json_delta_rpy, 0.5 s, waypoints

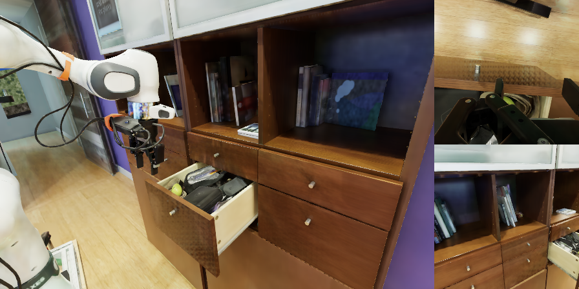R 348 19 -49, -14 4 -99, -28 96 8, 70. Camera 177 -605 252, 55 75 -36, 79 -61 -7

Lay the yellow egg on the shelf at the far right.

{"arm": {"position": {"x": 75.3, "y": 3.8, "z": -29.7}, "rotation": {"roll": -1.6, "pitch": -6.6, "yaw": 12.8}, "grip": 0.74}}
